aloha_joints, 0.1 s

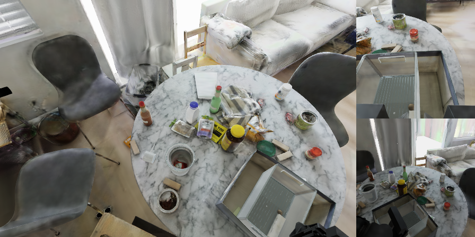R joints -64 102 70 -9 -39 -23, 279 -367 134, 82 -26 -51, -35 -93 -9, 26. Camera 151 4 771, 49 20 -85, 38 -93 -1
[-1.125, 1.784, 1.222, -0.157, -0.679, -0.400, 0.35]

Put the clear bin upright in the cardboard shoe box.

[-1.153, 1.656, 1.287, -0.333, -0.675, -0.457, 0.34]
